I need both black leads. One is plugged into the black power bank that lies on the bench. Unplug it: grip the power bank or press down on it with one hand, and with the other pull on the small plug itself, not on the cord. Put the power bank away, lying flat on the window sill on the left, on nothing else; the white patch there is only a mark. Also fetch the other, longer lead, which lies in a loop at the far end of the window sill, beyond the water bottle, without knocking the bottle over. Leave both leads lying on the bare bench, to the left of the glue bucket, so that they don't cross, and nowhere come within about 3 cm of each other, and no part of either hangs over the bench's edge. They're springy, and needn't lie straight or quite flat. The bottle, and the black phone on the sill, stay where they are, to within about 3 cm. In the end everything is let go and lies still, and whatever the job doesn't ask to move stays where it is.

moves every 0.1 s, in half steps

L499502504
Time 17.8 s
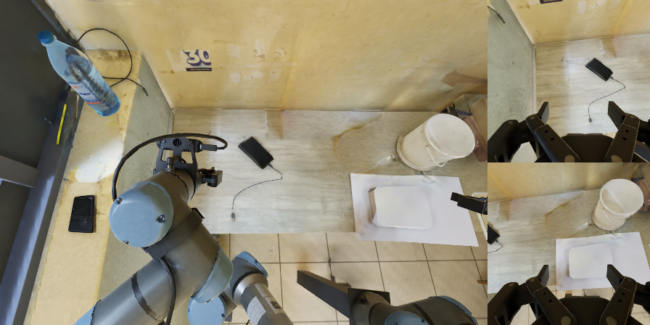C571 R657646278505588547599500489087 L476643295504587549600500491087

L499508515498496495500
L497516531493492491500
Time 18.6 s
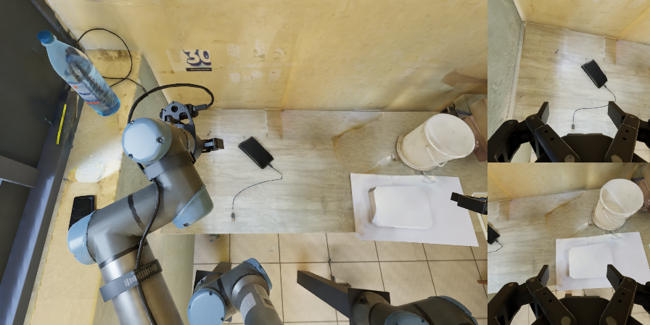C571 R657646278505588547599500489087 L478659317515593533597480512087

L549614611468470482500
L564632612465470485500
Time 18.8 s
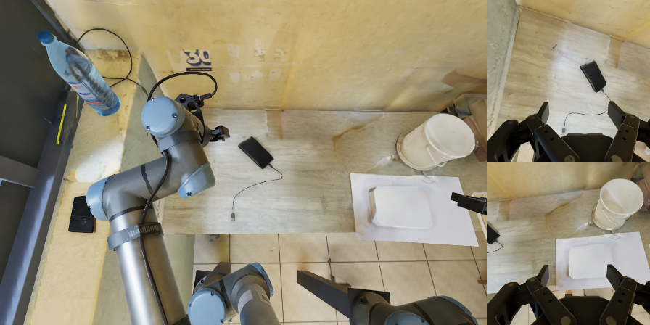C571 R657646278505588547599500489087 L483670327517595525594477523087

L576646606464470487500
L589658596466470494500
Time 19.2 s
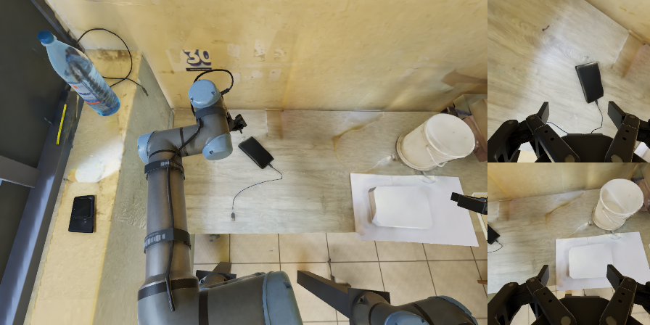C571 R657646278505588547599500489087 L499698344518598507587480545087

L606670553469472504500
L605664538472474507500
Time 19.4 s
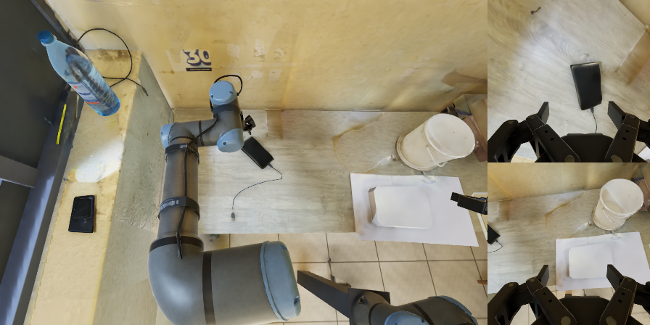C571 R657646278505588547599500489087 L508714349517599499583487555087

L597652525476478506500
L586636514480480508500
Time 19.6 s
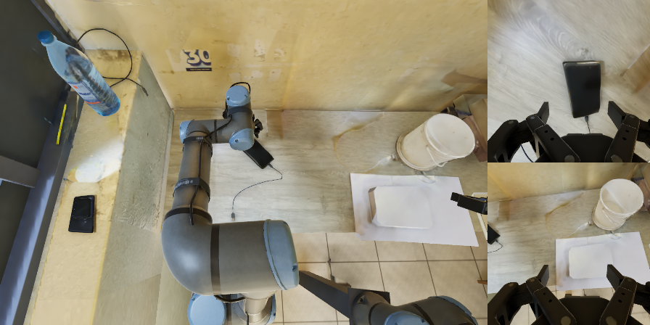C571 R657646278505588547599500489087 L517727351515599493579493561087

L571614504485484507500
L555586501489488507500
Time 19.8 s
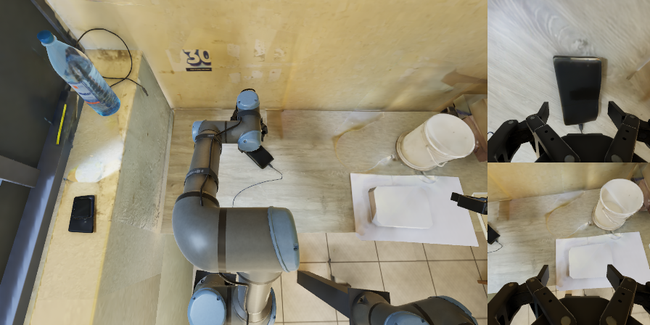C571 R657646278505588547599500489087 L523737351513599489576498565087

L534552500494494504500
L515522501
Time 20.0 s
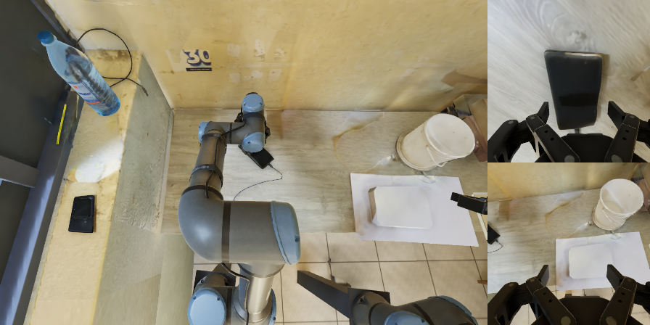C571 R657646278505588547599500489087 L526742350512598487575500566087

L504506501
hold
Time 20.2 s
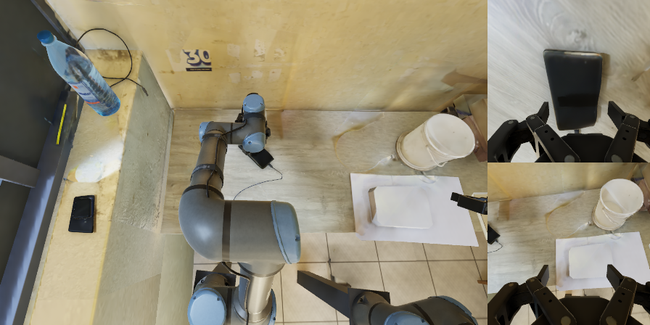C571 R657646278505588547599500489087 L526742351512598487575500566087

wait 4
R499500502
R496502505499502502500
R491504512499506504500
R484504520499510508500
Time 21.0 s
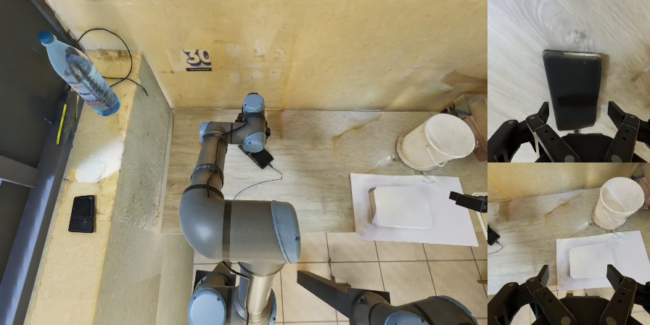C571 R656647279505589546599502487087 L526742351512599487575500566087

R479506529498514510500
R473508535498516512500
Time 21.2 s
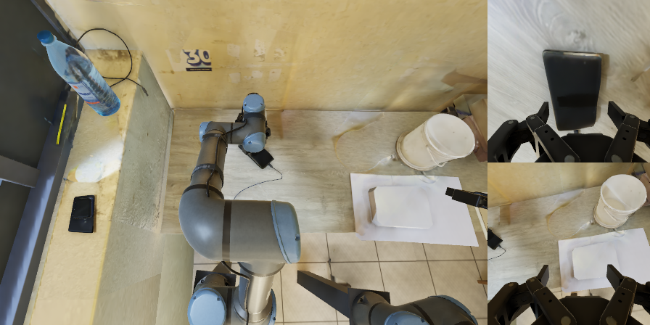C571 R654647282504589546598505482087 L526742351512599487575500566087

R468512542495518513500
R463514544496522516500
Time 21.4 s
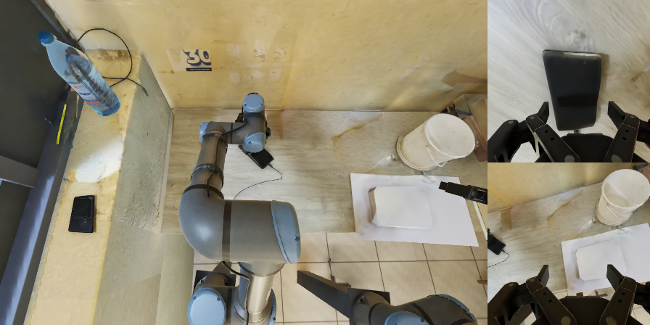C571 R651649285503590544597508476087 L526742351512599487575500566087

R459516549495524515500
R451520553494528517500
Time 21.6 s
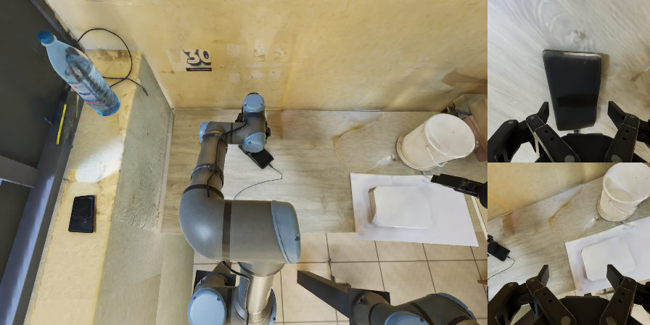C571 R648650290502591542594513469087 L526742351512599487575500566087

R447522559494530517500
R442528560493534519500
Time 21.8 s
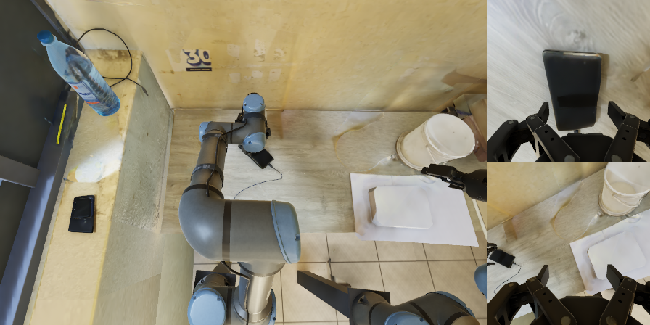C571 R643653295501592540590517459087 L526742351512599487575500566087

R437532562493534521500
R433536563493536521500
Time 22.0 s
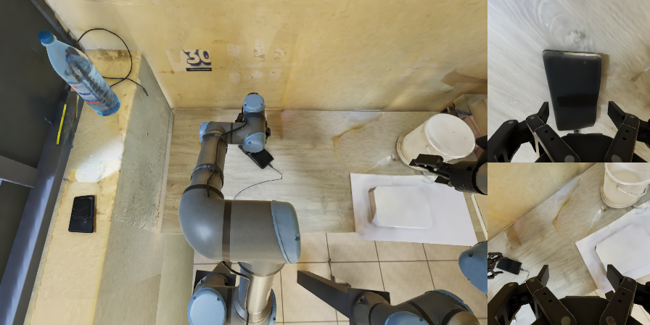C571 R637656300499593538583521449087 L526742351512599487575500566087

R426540565491538520500
R421544565491540520500
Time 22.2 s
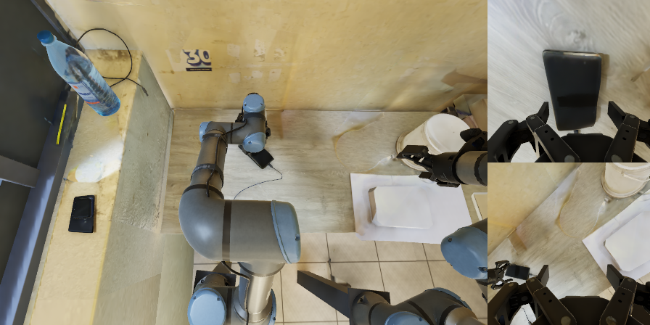C571 R630660306498593535575525439087 L526742351512599487575500566087

R419550564489542519500
R416554563489544519500
